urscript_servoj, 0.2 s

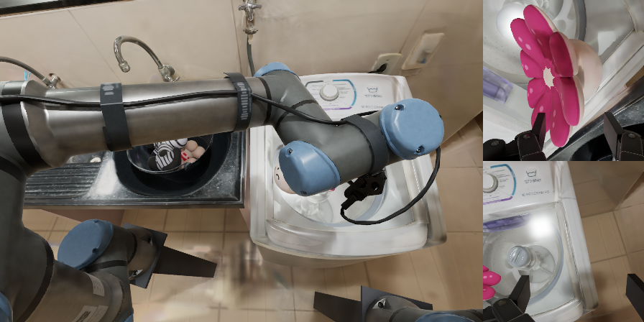R joints -73 -55 -112 -78 83 14, 374 -435 413, 45 0 -89, 1 -100 0, 87. L joints -144 -108 -92 -75 113 -287, 321 -107 188, 26 30 -92, -78 63 -2, 56. Camera 30 -65 716, 44 23 -87, 25 -96 -12
servoj([-1.2732, -0.9588, -1.9533, -1.3531, 1.4418, 0.2459]) # right
rq_move(1) # right
servoj([-2.5066, -1.8915, -1.5997, -1.3114, 1.9730, -5.0052]) # left
rq_move(93) # left

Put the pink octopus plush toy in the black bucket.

servoj([-2.4935, -1.8936, -1.6365, -1.2674, 1.9734, -4.9858]) # left
rq_move(91) # left
